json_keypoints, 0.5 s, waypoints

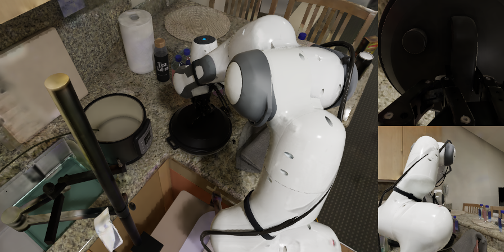R 407 401 124, -1 -2 -100, -35 -94 2, 29. Camera -211 69 934, 52 33 -79, 53 -85 0
{"arm": {"points": [408.5, 403.4, 244.4, 415.6, 424.7, 124.0, 398.5, 378.3, 124.9]}}

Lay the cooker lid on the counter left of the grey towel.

{"arm": {"points": [412.8, 410.2, 242.1, 416.1, 419.7, 122.1, 409.2, 400.7, 122.2]}}
